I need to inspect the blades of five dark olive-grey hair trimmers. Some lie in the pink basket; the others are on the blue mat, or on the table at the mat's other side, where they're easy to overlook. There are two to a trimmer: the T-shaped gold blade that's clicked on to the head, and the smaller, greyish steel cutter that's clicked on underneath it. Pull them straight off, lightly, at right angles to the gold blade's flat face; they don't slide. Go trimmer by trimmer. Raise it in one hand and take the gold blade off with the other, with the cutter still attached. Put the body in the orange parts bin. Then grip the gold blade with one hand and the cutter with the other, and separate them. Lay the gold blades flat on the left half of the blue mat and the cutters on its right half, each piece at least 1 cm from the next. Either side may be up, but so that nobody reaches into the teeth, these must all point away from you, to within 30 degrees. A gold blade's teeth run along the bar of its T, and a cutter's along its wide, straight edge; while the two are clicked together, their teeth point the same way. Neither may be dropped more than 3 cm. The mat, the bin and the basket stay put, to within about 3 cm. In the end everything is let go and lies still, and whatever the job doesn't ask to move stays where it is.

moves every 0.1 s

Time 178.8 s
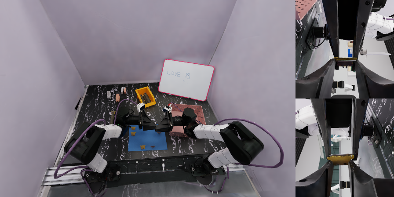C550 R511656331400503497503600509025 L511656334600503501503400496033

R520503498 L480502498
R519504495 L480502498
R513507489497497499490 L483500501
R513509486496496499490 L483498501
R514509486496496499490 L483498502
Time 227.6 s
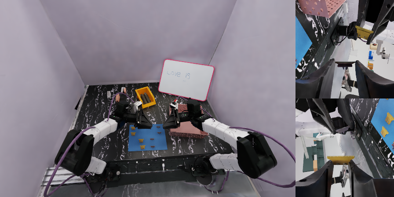C550 R523658335403526498525595516025 L505662337595531505531406487033

R530524501493502462490 L503538504495497534490
R532524499493502461490 L502539505495497534490
R533526496492501462490 L501538505496497534490
R533526493492501464490 L501535506497497534490
R532522495492501465490 L500533507497497533490
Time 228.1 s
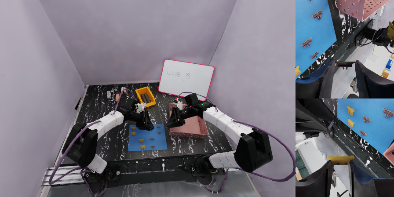C550 R532664338422562500562578511025 L507673339577563504564423493033

R531517498494501466490 L500532508497497533490
R530513500495501467490 L499531508497496533490
R529512499495501467490 L498530507498496533490
R529512498494500467490 L498529507498496533490
R529511498494501467490 L498528507498496533490
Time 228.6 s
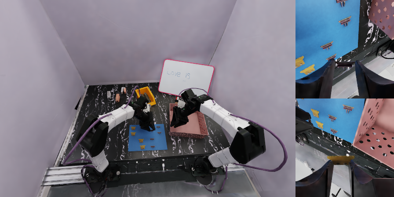C550 R540670341449586501586550507025 L508683342550587502587450496033

R530511499495501467490 L498528508498495534490
R531509499495501467490 L497528507497495534490
R531507500495502467490 L495527506497494534490
R531506501495503468490 L494527505497494534490
R527504499495503472490 L492526503498494529490
